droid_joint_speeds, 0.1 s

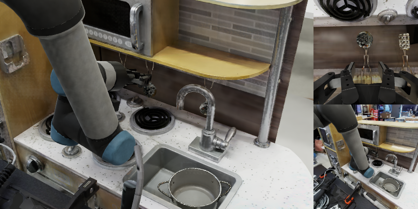R joints -186 -23 98 -231 -84 177, 772 75 147, 92 0 -40, 0 100 0, 45. Camera 13 -504 693, 68 47 -56, 57 -82 0

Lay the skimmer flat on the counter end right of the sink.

[0.00, 0.02, -0.03, 0.02, 0.00, 0.00, 0.47]
